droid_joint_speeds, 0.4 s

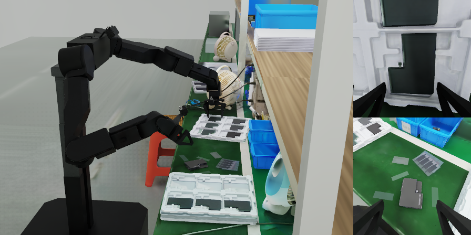R joints -10 32 13 -108 -39 13 58, 438 -190 133, 63 44 -64, 58 -81 1, 77. L joints 69 -32 -93 23 -27 -56 41, 544 427 21, 8 -19 -98, -98 15 -11, 74. Camera 579 -1760 805, -11 93 -34, 99 11 0

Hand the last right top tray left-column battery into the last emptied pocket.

[0.00, 0.00, 0.00, 0.00, 0.00, 0.00, 0.00, 0.22, 0.00, -0.01, 0.00, 0.03, 0.01, -0.01, -0.02, 0.27]
